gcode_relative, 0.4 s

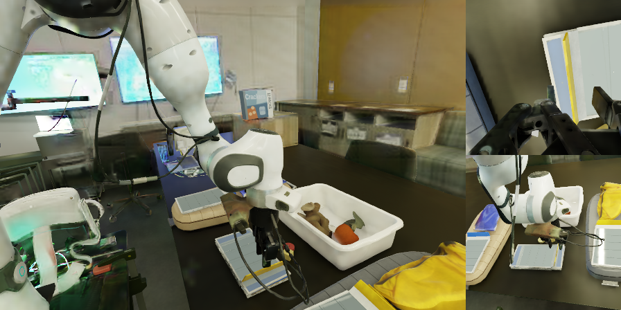R 542 0 95, -4 1 -100, 17 99 0, 45. Camera 299 -452 546, 34 89 -29, 92 -38 -7

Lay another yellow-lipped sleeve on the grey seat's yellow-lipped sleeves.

G91 G1 X-0.9 Y2.8 Z-18.0 A0.0 B-0.1 C3.4 S45.6
